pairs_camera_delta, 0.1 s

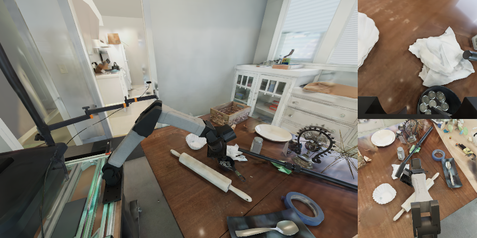R 212 219 677, 38 46 80, 90 -1 -43, 43. Camera 555, -3 -88 -47

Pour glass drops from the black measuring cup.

position x=+0 y=+1 z=+3 rotation rx=-0.3 ry=+0.0 rz=+0.1 grip=+2
